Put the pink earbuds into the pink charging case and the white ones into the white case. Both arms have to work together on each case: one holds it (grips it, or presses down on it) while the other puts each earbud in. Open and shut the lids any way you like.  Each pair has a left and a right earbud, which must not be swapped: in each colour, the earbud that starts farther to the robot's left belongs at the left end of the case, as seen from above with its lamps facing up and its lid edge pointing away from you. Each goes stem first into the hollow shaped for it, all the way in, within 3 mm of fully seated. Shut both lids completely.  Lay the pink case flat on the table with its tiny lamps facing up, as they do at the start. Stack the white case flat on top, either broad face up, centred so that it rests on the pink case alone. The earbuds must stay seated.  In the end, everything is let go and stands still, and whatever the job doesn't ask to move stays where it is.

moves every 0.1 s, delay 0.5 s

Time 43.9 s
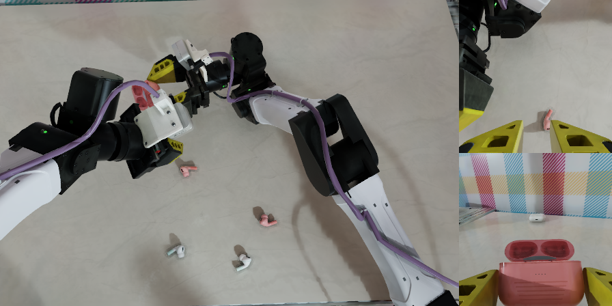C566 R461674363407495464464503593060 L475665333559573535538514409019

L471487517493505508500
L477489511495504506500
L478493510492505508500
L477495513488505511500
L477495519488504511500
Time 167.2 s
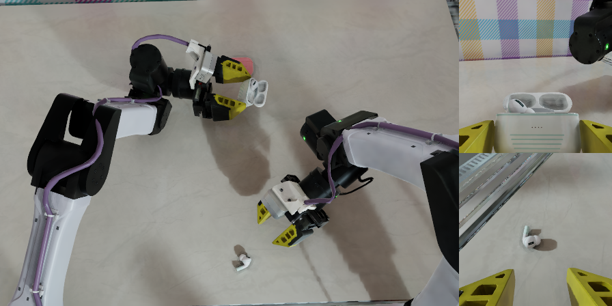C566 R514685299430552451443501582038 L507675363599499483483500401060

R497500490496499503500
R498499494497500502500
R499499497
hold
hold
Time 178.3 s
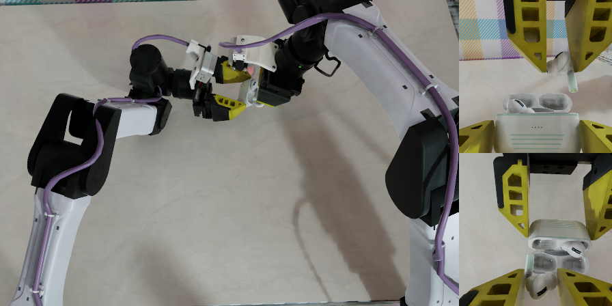C566 R513667360458591504511501599023 L507675363599499483483500401060

hold
hold
hold
R499502499
R498503499
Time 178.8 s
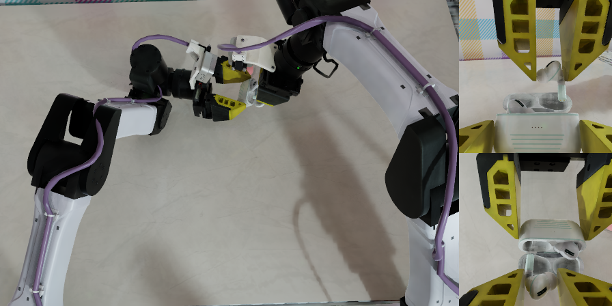C566 R513669362459591506512499599023 L507675363599499483483500401060

R496505500
R494506501
R494505501
R495505500
R496503501
R497502501
R498500501
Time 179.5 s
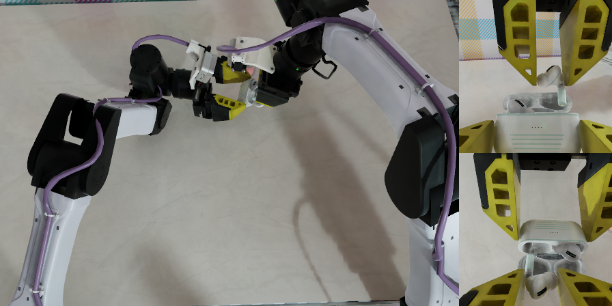C566 R512670362459591506513499599023 L507675363599499483483500401060

hold
hold
hold
R499500499
R498501497
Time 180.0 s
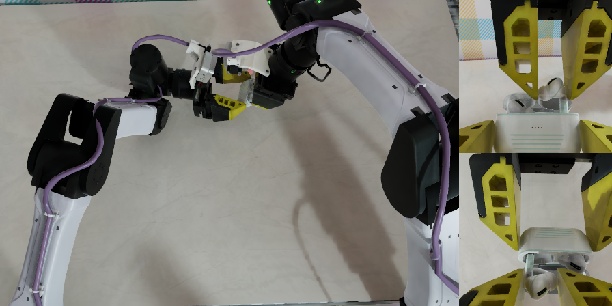C566 R511672362459591506512499599023 L507675363599499483483500401060

R498503494
R498502492
R498500493
R499497494 L500496500
R498493496 L500493500
R496492497 L500493500
R496492497 L500493500
R495489499 L500493500
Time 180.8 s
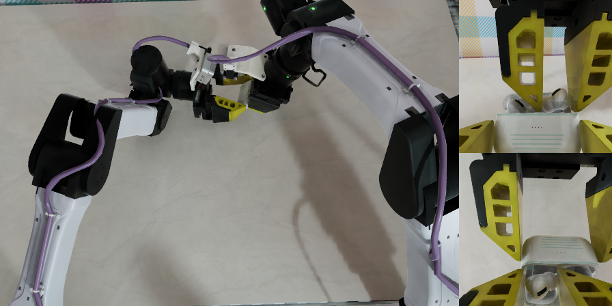C566 R509675361458591506512499599023 L507677363599499483483497402060

R493487501 L500493500
R493486502 L500493501
R494488502 L500494501
R495490500 L500495500
R495490500 L500496500
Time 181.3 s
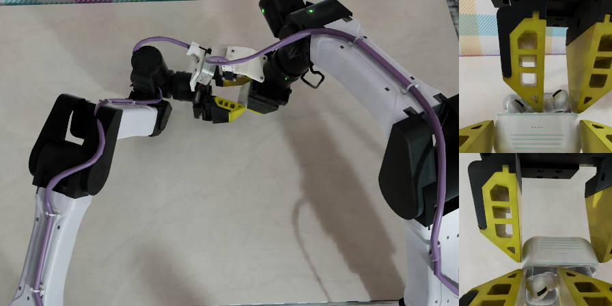C566 R509675361459591506513499599023 L507677363599499483483498401060

R495490500 L500496500
R495490500 L500496500
R495491499 L500496500
R495491499 L500497500
R496493499
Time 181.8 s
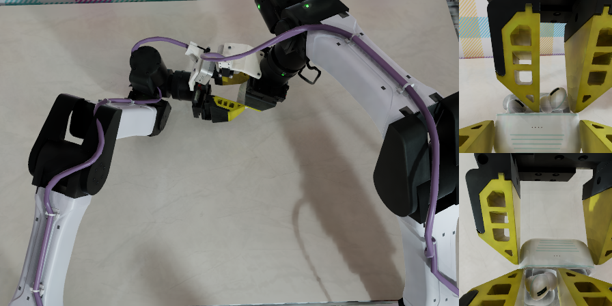C566 R508674362460592506513499599023 L506677363599499484483500401060

R497495499
R497497499 L500503499
R497498499 L500504499
R497499498 L500504499
R497499499 L500504499
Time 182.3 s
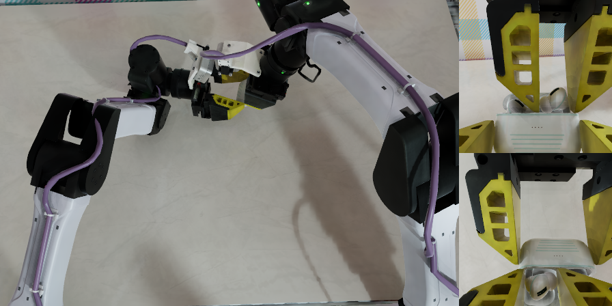C566 R508673363460591507513498599023 L506675364599499484484501401060

R497499499 L500504499
R497498499 L500504499
R497498499 L501503500
R497498499 L500503500
R497498499 L501503500
R498498499 L500503500
R498498499 L500502500
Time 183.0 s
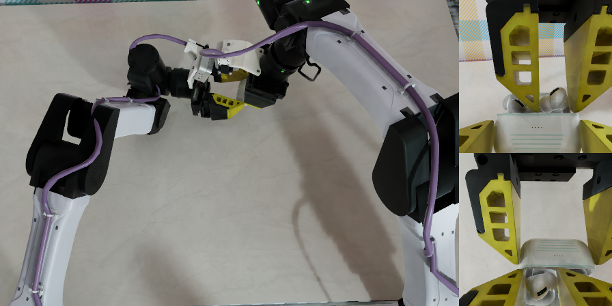C566 R507672363460592506513499599023 L506675364599499484484501401060

R498498499 L500502500
R498498499 L500503500
R498498499 L501502500
R498498499 L500502500
R498498499 L500502500
R498498500 L500502500
R499499500 L501502500
R500500500 L500502500
L500502500
L501502500
R500500500500500501514 L500502500
R500500500500500501507 L500502500
hold
R507503503
R509504503501502497500
R509504502501502496500
R509503502501502496500
R509503502500502496500
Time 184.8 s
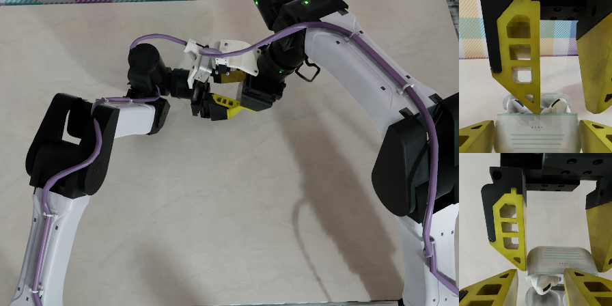C566 R505671362457590505512500599031 L506676364599499484484499401060

R509503502500502496500
R513497501500502496500
R516491500500501497500
R522479496499501497500
R529466495
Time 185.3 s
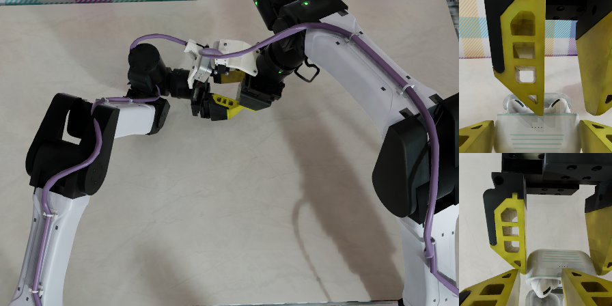C566 R505671362456590505511500599030 L506676364599499484484498401060

R528463495
R522460496 L499502502
R513467494502498500500 L499503502
R507475494 L499503502
R505481496 L499503502
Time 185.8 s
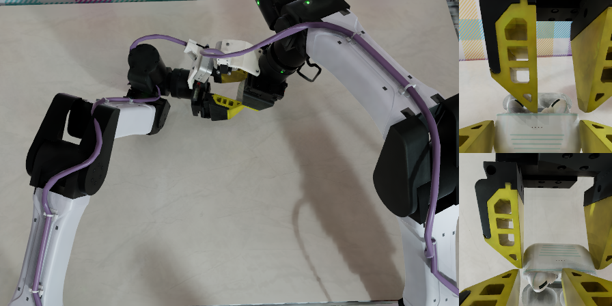C566 R509671362459591505513501599030 L506675363599498483483502401060

R504483497 L499503502
R504483498 L499503502
R503483499503499501500 L499503502
R503485499 L500502501
R503489499
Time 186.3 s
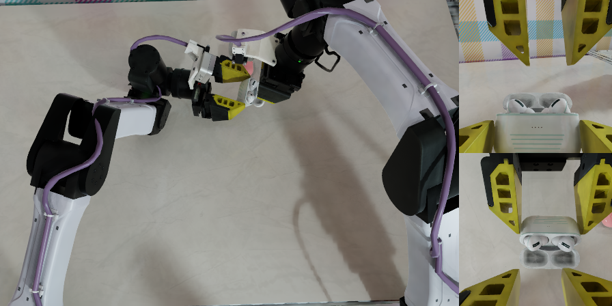C566 R513665362460592505514501599030 L506675363599498483483502401060

R502493500
R500498501
hold
hold
hold
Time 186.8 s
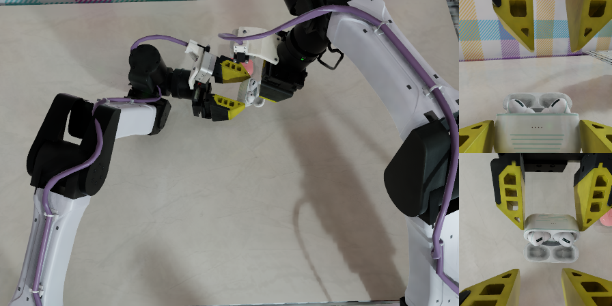C566 R514662361460591506513499599030 L506675363599499483483500401060

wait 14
R509502502499502500500 L498499499501497501490
R517502505499504500500 L497498498501494502490
R530502509499507500500 L495496496500489503490
R540502512499510500500 L494486494502486504490
R543502511499511500500 L493472497507484503490
R543499510500510500500 L494467499510483503490
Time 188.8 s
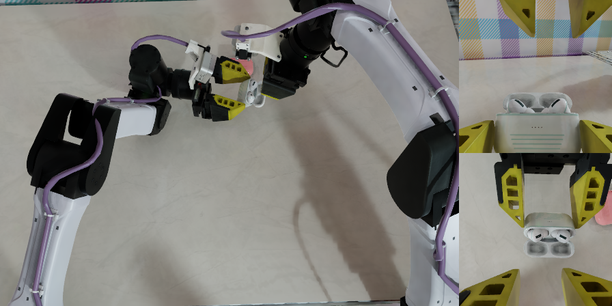C566 R514660361459591507513498599030 L506676363599499484484500401060

R541495511501510500500 L493472499509483504490
R541492512502510501500 L494479497507483505490
R542492512502510501500 L495481496506483505490
R543492512502510501500 L496480495506483505490
R540492512502510501500 L496478496506484504490
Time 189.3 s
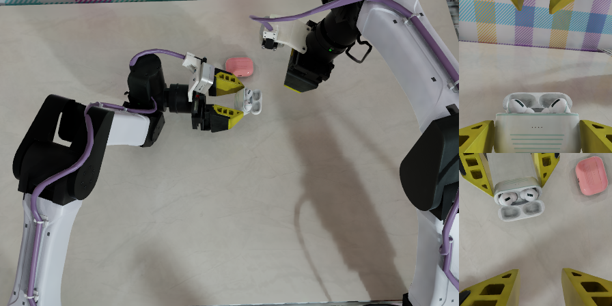C566 R527663366461592509524501597030 L504680362600504499499493400060

R533492511503508501500 L495477497506481505490
R527492511503506500500 L495477498506479506490
R515495507502503500500 L495478499505476507490
R507496504 L495478501505475506490
R502501501 L493480503504474506490
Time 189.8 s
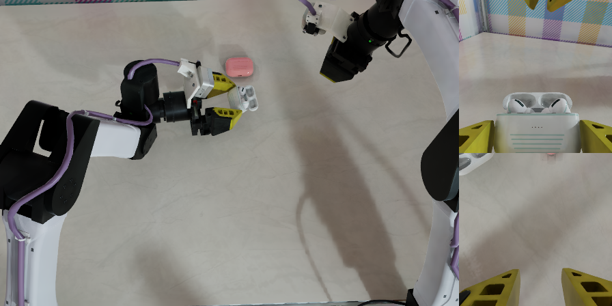C566 R547663373464592515541501591030 L502679361596513523524494403060

R501502500 L492482505503473506490
R501502500 L492482507502473505490
R501502500 L492481508501472504490
R501502500 L492482508500472503490
L491483509499471503490
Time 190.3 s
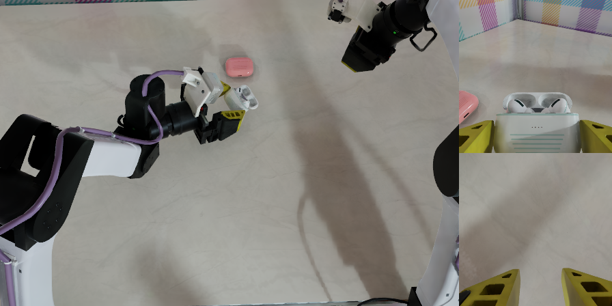C566 R553660376464591521546498589030 L502679361586523546548496412060

R501502500 L492483510499471502490
R501503499 L493480514499471501490
R501503499 L497475518500471499490
R500504499 L498477520500470498490
R500503499 L498486519499470499490
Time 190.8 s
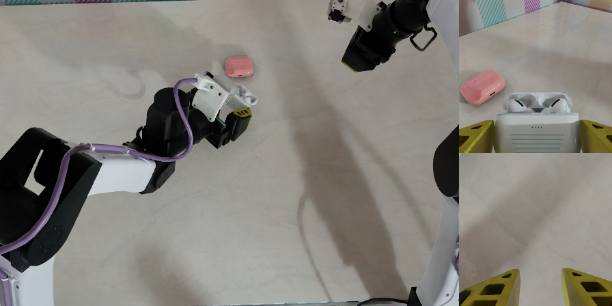C566 R553660376464591521545498589030 L502682363564535569573501432060

R500503500 L497499518496470500490
R499503500 L497511517493470501490
R499502500 L496514516492470501490
L496515512492473500490
L495516509492476500490
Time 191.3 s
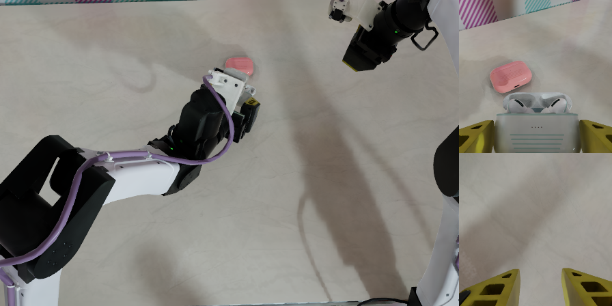C566 R554660376464591521545497589030 L503680368533541585593504463060

L493522500491482500490
L493525493489488500490
L493524485487493500490
L497519483486496499490
L501513485486498498490
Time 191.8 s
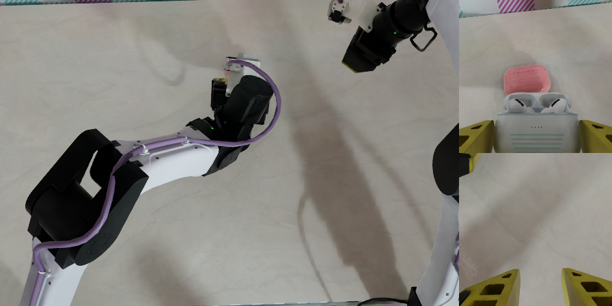C566 R554661376464591520545498589030 L505685376504550587600504494060

L502515485486499498490
L503514487488500498490
L502514488490501499490
L502510490493501499490
L502507491494502499490
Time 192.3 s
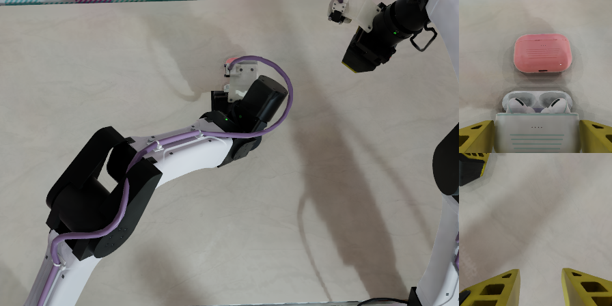C566 R554661376464591520545498589030 L503693373494561579600504504060

L502496492495502499490
L502487493496502499490
L503479495497501499490
L504472497499501497490
L505471498500501496490
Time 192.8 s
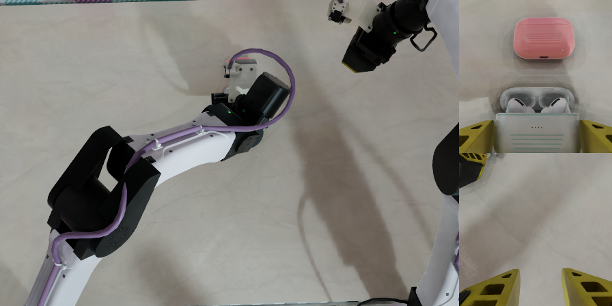C566 R554661376464591520545498589030 L503694372494567574600503505060

L505470498500501496490
L506467499501501495490
L507463501502501494490
L507463500503501494490
L506462500503501494490
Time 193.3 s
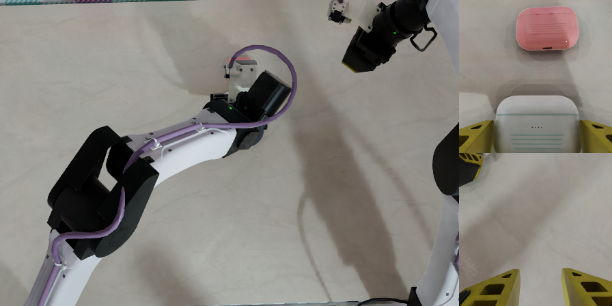C566 R554661376464591520545498589030 L502694370492571570600507504060

L507459500503501493490
L507459501504500493490
L507459501504501492490
L507461501504500492490
L507463501504500492490
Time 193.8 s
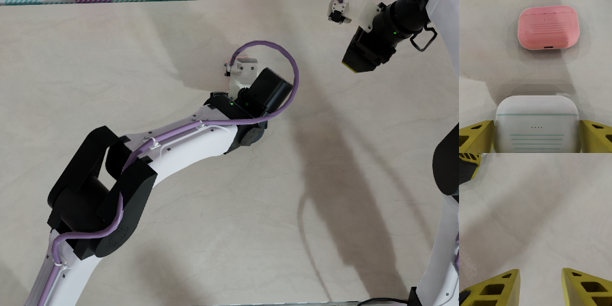C566 R554661376464591520545498589030 L502693370491572569599509504060

L507464501504501493490
L507464501505501493490
L507467501505501493490
L505475501504500495490
L504488500502500497490
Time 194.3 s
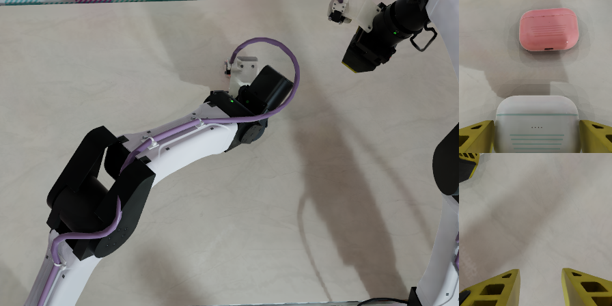C566 R554661376464591520545498589030 L502692370491572568599509504060

L502500500
L501505500
L501505500
L500505500
L500504500
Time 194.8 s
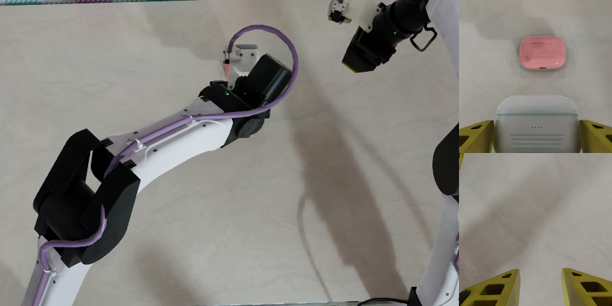C566 R554661376464591520545498589030 L503682370495570571600503504060

L500504501
L500504501
L500504501
L500504501
L500504501
L500504501
L500504500
L500504500
L500504500
L500504500
L500504500
L500504500
L500504506
L500503513
L500501527
L500500537
L494501531
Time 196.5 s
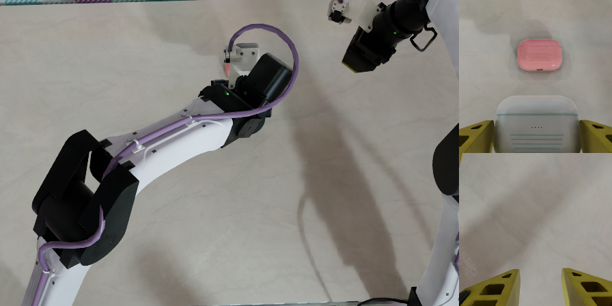C566 R554661376464591520545498589030 L504682370495569572600502504060

L489504530497501504490
L490507525495502506490
L494506526496502505490
L492508516495502505490
L490512510495502506490
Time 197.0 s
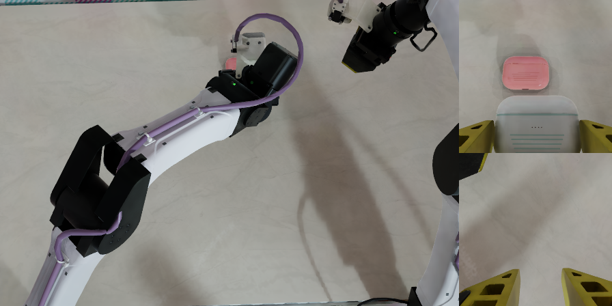C566 R554661376464591520545498589030 L508681379498567574600498505060

L490513509495502506490
L492513510496502505490
L491511508496502505490
L490512504496502505490
L490512501496502504490
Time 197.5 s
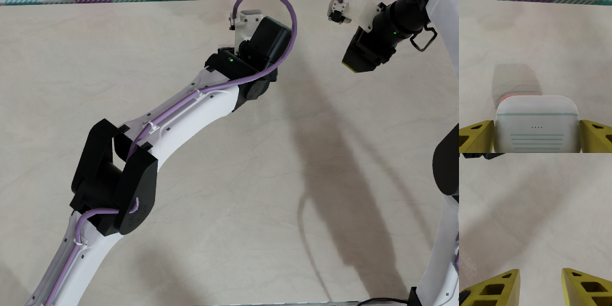C566 R554661376464591520545498589030 L507681390497567574600498506060

L491513500496502504490
L492514500497501504490
L491516500497501504490
L491518500497501504490
L491517500497501504490
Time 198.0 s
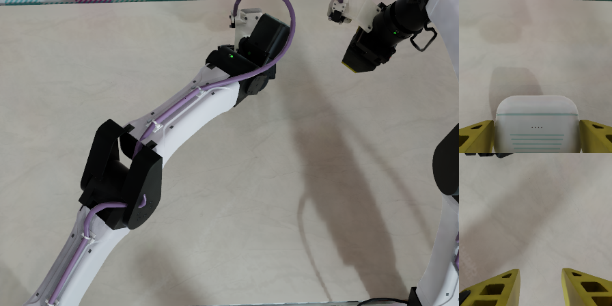C566 R554661376464591520545498589030 L507684393497568574600500505060

L491516500497501504490
L491515501497501504490
L491514501497501504490
L491514501497501504490
L492512500497501503490
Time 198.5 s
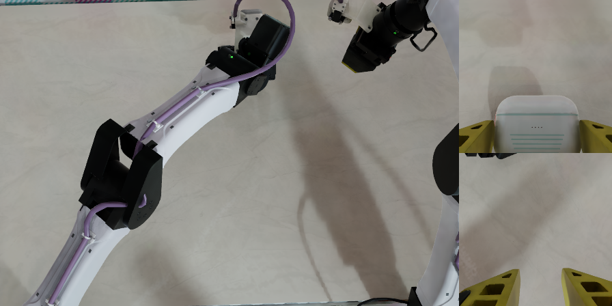C566 R554661376464591520545498589030 L507685393497568573600500505060

L495508500
L498504500
hold
hold
hold
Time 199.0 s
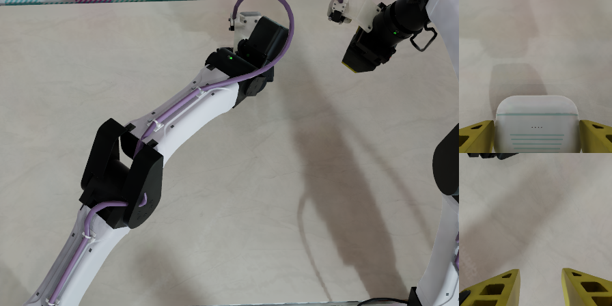C566 R554661376464591520545498589030 L505688393495569572600502504060

hold
hold
hold
hold
hold
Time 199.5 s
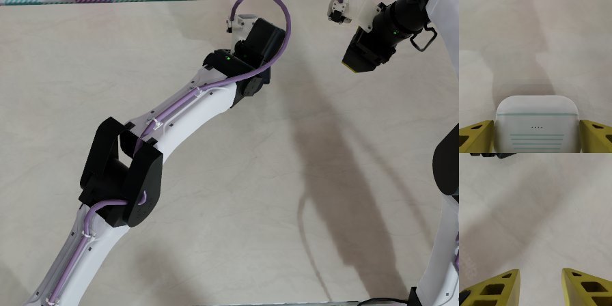C566 R553661376464591520545498589030 L504689393495570571600503503060

L501501499
L501502499
L501502499
L501502499
L501502499501500500527
L501502499501500500527
L500502499501500500518
hold
L500496501
L501494501
L500486495
L500479489
L499466483
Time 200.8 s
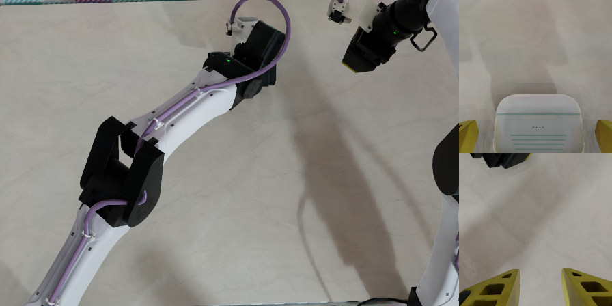C566 R553661376464591520545498589030 L504691393495570571600503503085

L502445479503499498500
L504428476504499497500
L502424473504498497500
L498444479503497498500
L493468485501496500500
